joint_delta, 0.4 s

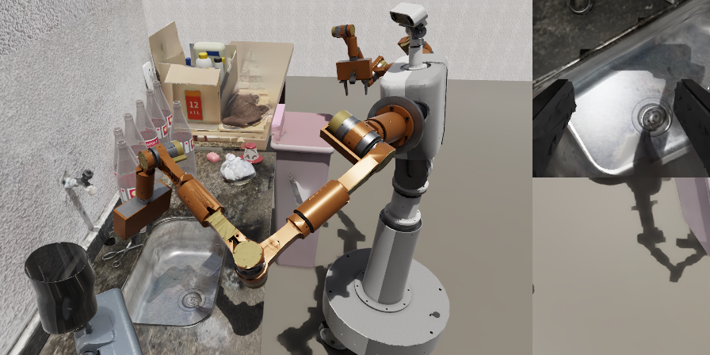R joints 147 -45 -87 -116 110 147 -11, 376 -461 168, -23 4 -97, 97 1 -23, 84. L joints 58 29 -87 -90 -66 89 -14, 613 731 127, 29 -1 -96, -7 -100 -1, 43. Base. Head 35 38. Camera -68 1264 862, 39 -73 -56, -88 -47 0

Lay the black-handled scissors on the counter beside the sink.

L389543560704495421837499 B500500500
